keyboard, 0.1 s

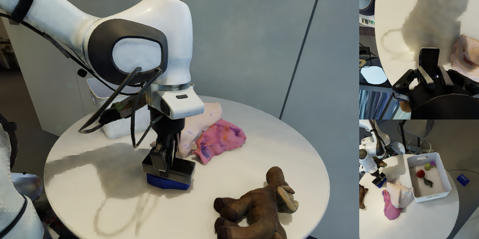R -20 302 343, 1 100 0, 30 0 96, 45. Camera 353, 1 44 90, 100 -3 0

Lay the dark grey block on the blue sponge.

> a1 r1 x40
